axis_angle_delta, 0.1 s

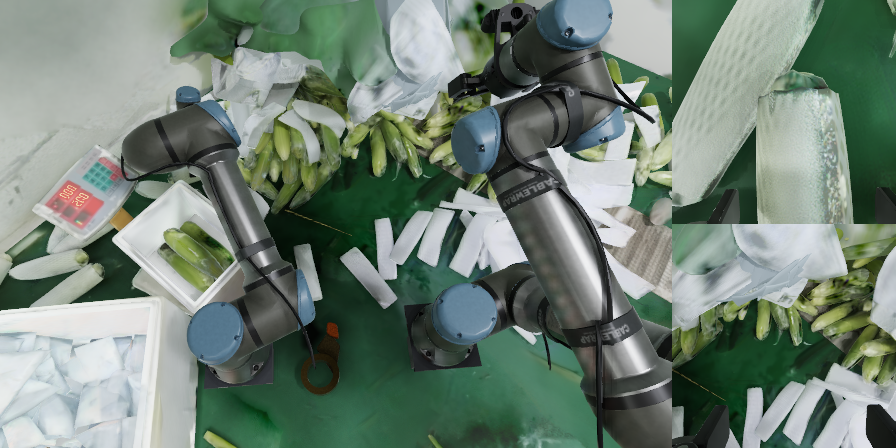R 376 -304 680, 49 1 -87, 2 -100 0, 88. L 712 502 57, -23 28 -93, 94 30 -14, 87. Camera -195 13 1270, 46 -2 -89, -7 -100 -1

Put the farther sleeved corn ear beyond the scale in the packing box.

right gripper: 8.8
left position: -0.3 0.4 -1.3; rotation: -0.17 -0.11 0.98 1.2; gripper: 8.8
